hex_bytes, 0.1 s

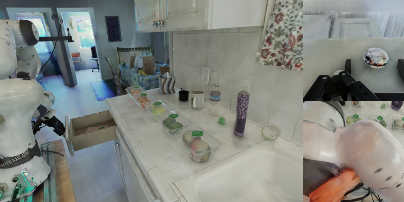R -612 614 980, 41 89 20, -42 -1 91, 67. Camera 489, -2 38 92, 100 6 0

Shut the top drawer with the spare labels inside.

70D8038858017D37F93A1
